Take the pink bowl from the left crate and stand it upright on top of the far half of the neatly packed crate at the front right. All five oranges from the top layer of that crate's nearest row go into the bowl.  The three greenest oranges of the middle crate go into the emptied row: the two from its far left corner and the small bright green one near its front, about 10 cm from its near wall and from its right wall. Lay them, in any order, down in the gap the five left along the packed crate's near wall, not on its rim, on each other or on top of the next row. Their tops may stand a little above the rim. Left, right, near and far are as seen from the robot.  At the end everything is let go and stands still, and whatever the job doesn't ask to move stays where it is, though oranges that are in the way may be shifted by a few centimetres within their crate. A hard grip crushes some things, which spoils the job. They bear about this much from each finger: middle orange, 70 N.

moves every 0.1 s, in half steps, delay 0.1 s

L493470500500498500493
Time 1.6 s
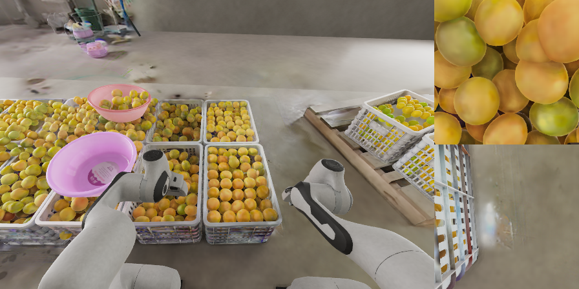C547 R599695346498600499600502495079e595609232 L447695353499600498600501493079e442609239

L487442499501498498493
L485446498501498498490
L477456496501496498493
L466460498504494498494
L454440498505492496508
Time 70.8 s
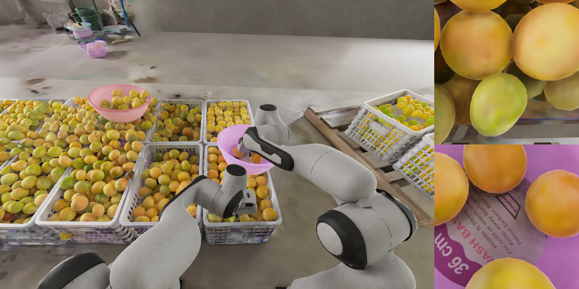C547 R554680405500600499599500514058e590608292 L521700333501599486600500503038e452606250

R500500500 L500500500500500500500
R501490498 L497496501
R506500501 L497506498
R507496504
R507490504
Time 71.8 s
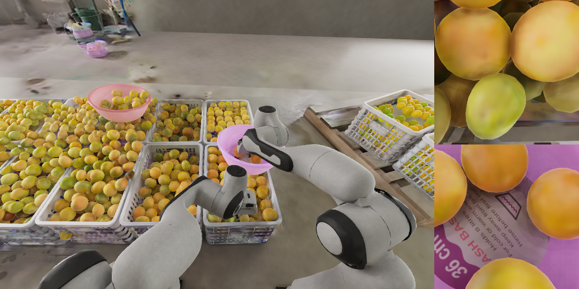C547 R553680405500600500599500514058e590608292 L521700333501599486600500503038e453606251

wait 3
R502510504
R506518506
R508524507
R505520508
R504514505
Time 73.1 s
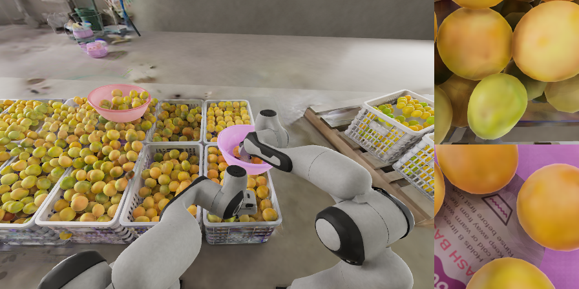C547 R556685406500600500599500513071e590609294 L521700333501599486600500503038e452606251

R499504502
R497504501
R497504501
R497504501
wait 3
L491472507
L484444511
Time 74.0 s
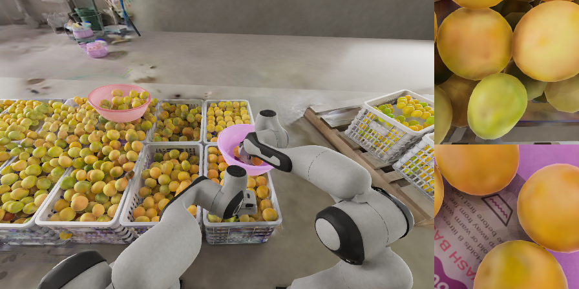C547 R556686406500600500599500513066e590609294 L521699333501599486600500503038e452606250

L487446511
L477460514500502500500
L464470525
L459462527501504498500
L459468529
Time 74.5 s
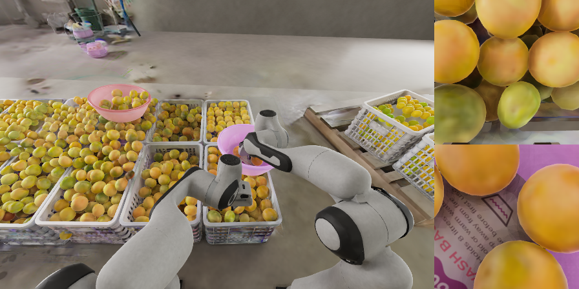C547 R555686406500600500599500513066e590609294 L513686338501599487600499501038e450607247

L458482535502504501500
R500480500 L448490553502506501518
R499460497 L450494556503506499518
R500442484 L457500553503506499510
R504438470499502497500 L455502552503506499500
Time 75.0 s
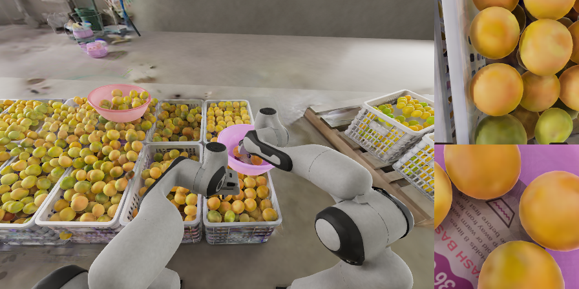C547 R555680406500600500599500513067e590608292 L500683350500599489600499497057e450606249

R503442455500502493500 L452500553501506498500
R501446447499502490500 L454500554501506498500
R503466464500500493500 L475500534
R504468463501500494500 L476500532502504501500
R506466455501502491500 L468500539503506502500
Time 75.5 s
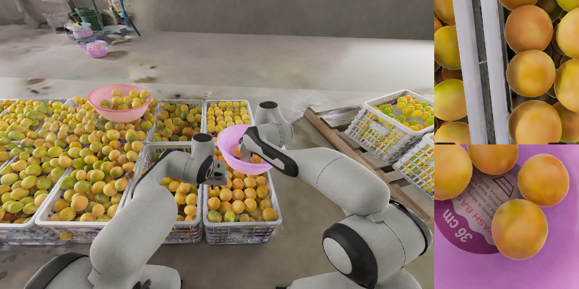C547 R555669397505600500599495512066e589605282 L491683360500600491600499493055e450604255

R505464456501502491500 L469500537
R501462456500502493509 L468504539501504498500
R504470458500502493509 L467500543
R506464447501502491506 L448500555503506499500
R501456443502502489500 L449502558501506498500
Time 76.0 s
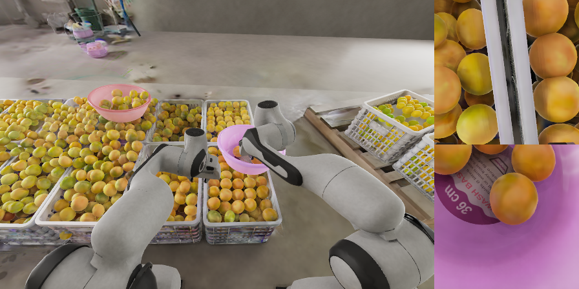C547 R555662387511599500599489511074e589604274 L481683370500600493599499490055e450604260

R503470448501502491500 L456502555502506501500
R504480458501502491500 L455502552503506502500
R505490456501502491500 L451504555502506504500
R503494453500502488500 L451506555502506504500
R503504453502502489500 L451506555502506504500
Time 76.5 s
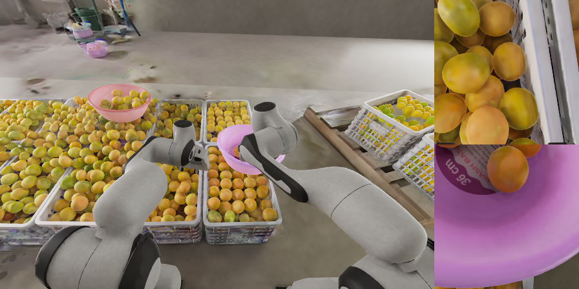C547 R554656374520598500598480509074e589603263 L467684384497600495599502484055e449603272

R504510454502502489500 L451506555502506504500
R503516455502502489500 L450510552501506505500
R504522458502502489500 L452510553502506508500
R503526460501502491500 L452512553502506508500
R505526461501502491500 L450512552502506508500
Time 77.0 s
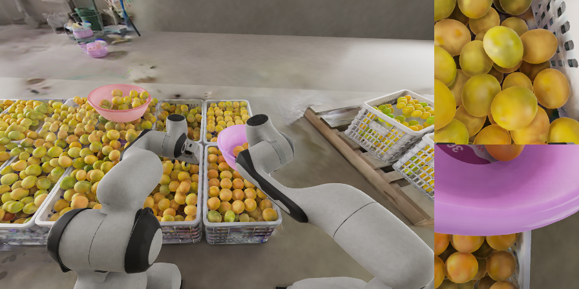C547 R554661363528596500596472508074e588604254 L454687397491600497597508479055e446604283

R504524463502500489500 L449514554502506508500
R503526464503500490500 L450514552503504511500
R504528463503502490500 L450514552503504511500
R505528464503502490500 L450514552501506510500
R503528464502502489500 L449516554501506510500
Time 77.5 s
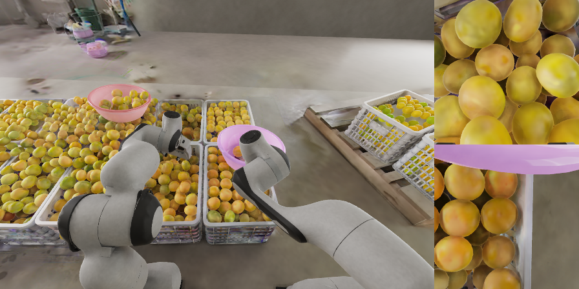C547 R554668355535594501594465507074e588605248 L442690409483599500595517475055e444606293

R503528464501502491500 L449516554501506510500
R505528464501502491500 L450514552503506511500
R505526464503502490500 L451512550501504510500
R504514477504502493500 L472508532
R502514480501500494500 L475508530501502503500
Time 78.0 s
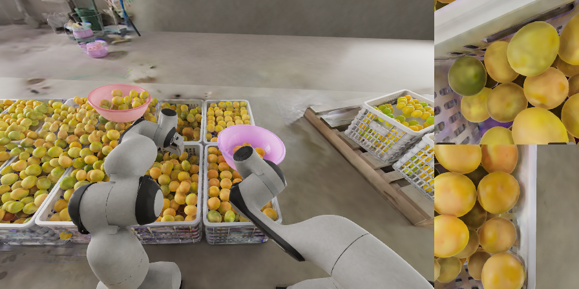C547 R554676347542591501591458505074e588606243 L429693421474597502592526472055e441610304

R505514484500502496500 L474506529501504505500
R504518477501502494500 L466508533501504505500
R502508485 L481510521
R504506486502500497500 L488506516501502503500
R505510487500500496500 L487504513
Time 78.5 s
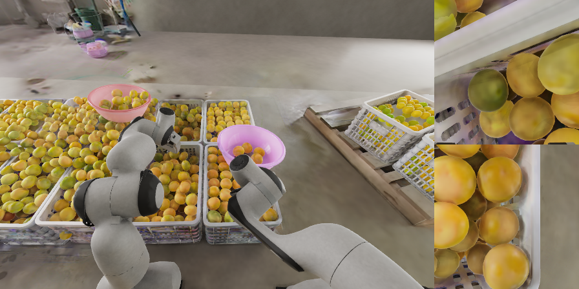C547 R553679343545589502589455504074e588607240 L423695427470595503591529470055e440613310

R507516484 L485508517501502503500
R505510487502502497500 L486510515
R504506489502502497500 L487506513501502503500
R504506489 L488504512
R504508489500500496500 L490506513
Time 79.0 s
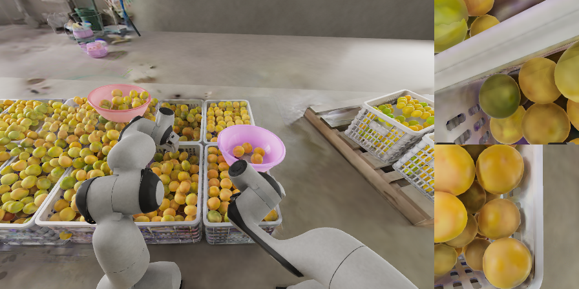C547 R554683340547588502588453504074e588607239 L420696430468595504590532469055e439614312

R506508490 L490508513499502502500
R504504493 L493504508
R504498498 L498502503
R504496498
R504496498
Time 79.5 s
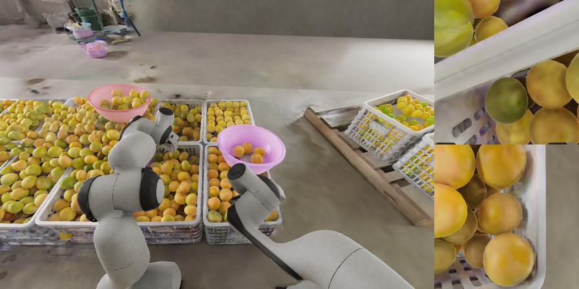C547 R554684339548588502588452504074e588607238 L419697431467594504589533468055e439615314

R504496498
R504496498
R504498498
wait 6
L490526501
L482550503502498501500
L476564505
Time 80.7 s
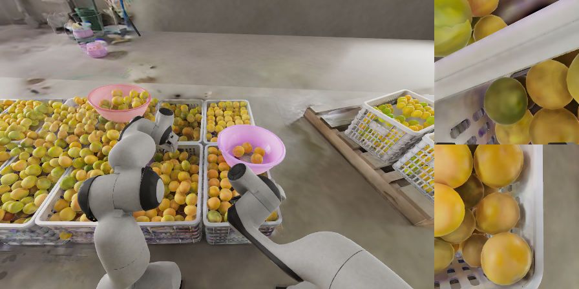C547 R555684338548588502587452504074e588607237 L418700431467594503589532468055e438616315

L479554504
L486534501
L488528500
R507516500 L491522499
R514532499 L493516500
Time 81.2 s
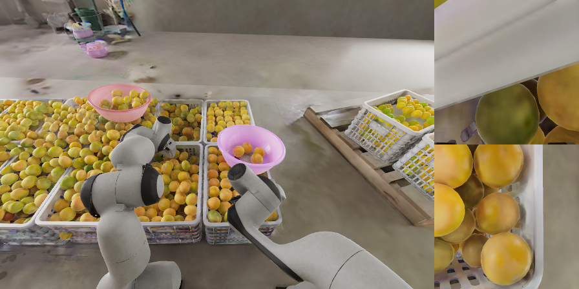C547 R555684338548588502587452504074e588607237 L414712432467594504589532469055e436619319

R519544500501500498500 L495510501
R518542501 L495512501
R516538500 L495514501
R518540501 L493514500
R519538504 L494512499
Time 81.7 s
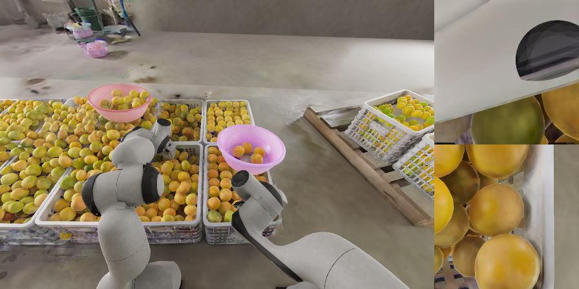C547 R560694338549587502587451504074e588607238 L413715432467594504589533469055e436620320

R516534505 L494514499
R510520503 L494514499
R508516502 L496516500
R508516502 L496520500
R511518502 L495522501
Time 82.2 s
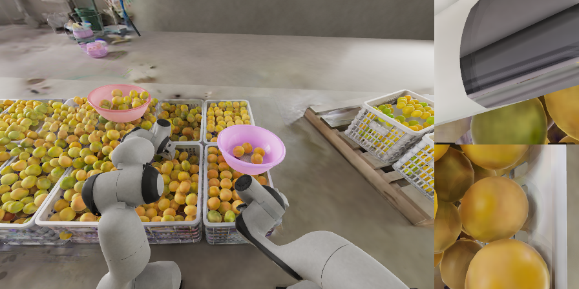C547 R563700338549587502587451504074e588607239 L412715432467594504589533469055e436620320

R506514501 L496520500
R503510502 L493522500
R503512502 L493522500
R506516501 L492522502
R505510503 L492522502
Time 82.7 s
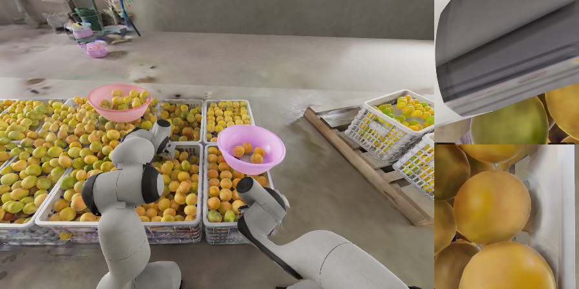C547 R564703338549587502587451504074e587607239 L412716432467594504589533468055e436620321

R503506502502502501495 L489522503
R502506501500502500495 L486522503
R502506501500500500495 L488522505
R501504503500500500495 L491520504
R501502503500500500495 L491520504501498503495
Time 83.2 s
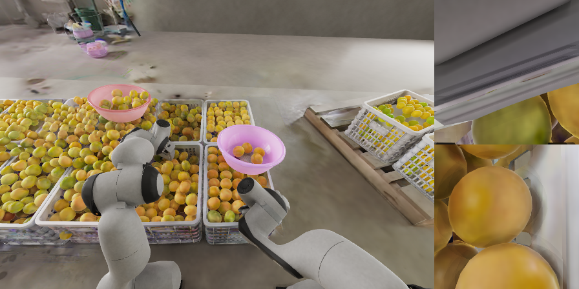C547 R565704338549587502587451503060e587607240 L411716432467594504589532468055e436620321

R500502500500500500495 L491520504501498503495
R500500500500500500495 L491520504501498503495
R500500500500500500495 L489518503
R499500502500500500507 L491518504
L491518504
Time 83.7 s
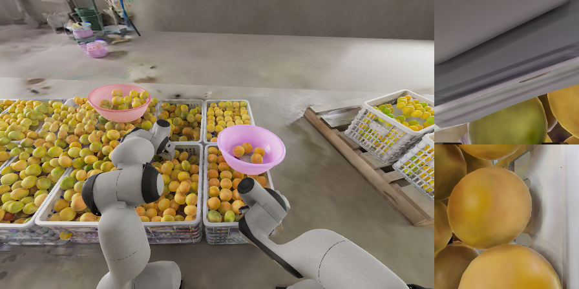C547 R565704338549587501587451503059e587607240 L411716432467594504589533468048e436620321

L491518504
L491518504
L491518504
L491518504
L491518504
L491518504
L491518504
L491518504
L491518504
L491518504
L491518504
L491518504
L491518504
L491518504
L495508501500500500495
L500500500500500500495
L500500500500498500495
hold
